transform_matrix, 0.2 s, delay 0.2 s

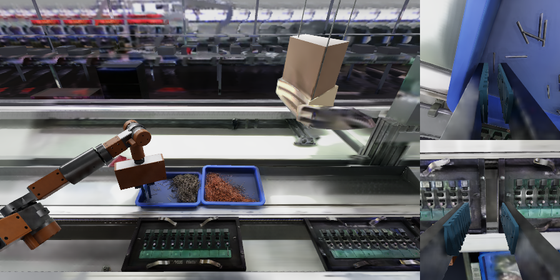R 394 -682 111, 26 0 -96, 0 -100 0, 33. L 589 237 32, 1 1 -100, 35 -94 -1, 9. Base. Camera 53 2 607, 85 -1 -53, -1 -100 0
right matrix: 0.964 -0.003 0.265 0.394 -0.002 -1.000 -0.004 -0.682 0.265 0.003 -0.964 0.111; gripper: 0.033
left matrix: 0.938 0.346 0.007 0.589 0.346 -0.938 0.011 0.237 0.010 -0.008 -1.000 0.032; gripper: 0.009
base: 0.000 0.000 0.000

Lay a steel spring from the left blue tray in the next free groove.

right gripper: 0.034
left matrix: 0.939 0.345 0.002 0.588 0.345 -0.939 0.009 0.236 0.005 -0.008 -1.000 0.027; gripper: 0.008
base: 0.000 0.000 -0.001
